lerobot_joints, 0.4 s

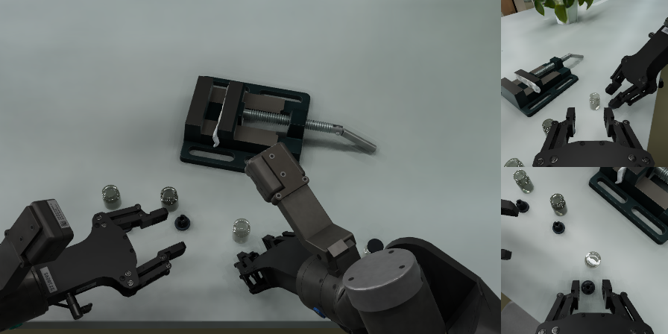R joints 42 36 -63 -106 79 49 -36, 462 -34 27, 52 37 -77, 58 -82 -1, 29. L joints -55 57 96 -92 -58 -26 -15, 460 68 79, 48 -86 -17, -88 -47 -9, 36. Camera 155 8 735, 51 -4 -86, -1 -100 4
{"right_j1.pos": 41.6, "right_j2.pos": 36.5, "right_j3.pos": -63.1, "right_j4.pos": -105.5, "right_j5.pos": 79.0, "right_j6.pos": 48.9, "right_j7.pos": -35.9, "right_grip.pos": 40, "left_j1.pos": -54.8, "left_j2.pos": 57.2, "left_j3.pos": 95.8, "left_j4.pos": -91.7, "left_j5.pos": -58.3, "left_j6.pos": -26.3, "left_j7.pos": -14.6, "left_grip.pos": 50}

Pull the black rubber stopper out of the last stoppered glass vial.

{"right_j1.pos": 47.9, "right_j2.pos": 39.6, "right_j3.pos": -61.8, "right_j4.pos": -106.9, "right_j5.pos": 87.7, "right_j6.pos": 57.6, "right_j7.pos": -36.7, "right_grip.pos": 40, "left_j1.pos": -54.4, "left_j2.pos": 56.0, "left_j3.pos": 96.2, "left_j4.pos": -97.1, "left_j5.pos": -56.9, "left_j6.pos": -21.2, "left_j7.pos": -4.9, "left_grip.pos": 51}
